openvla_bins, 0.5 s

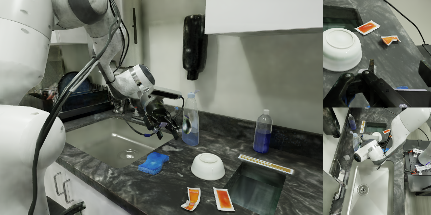R 27 106 718, 35 66 -66, -82 -12 -56, 70. Camera 422, -1 -96 -28

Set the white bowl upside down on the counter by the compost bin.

128 128 128 128 128 128 203
